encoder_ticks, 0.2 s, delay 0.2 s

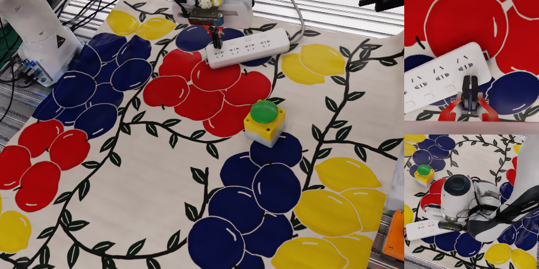R joints 30 17 -7 -142 5 158 144, 432 180 42, -1 -2 -100, -98 -19 1, 0. Camera 866 -444 775, -39 40 -83, 87 45 -19
2395,2244,1970,435,2103,3843,3683,0

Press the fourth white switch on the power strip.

2388,2241,1979,430,2113,3851,3671,0
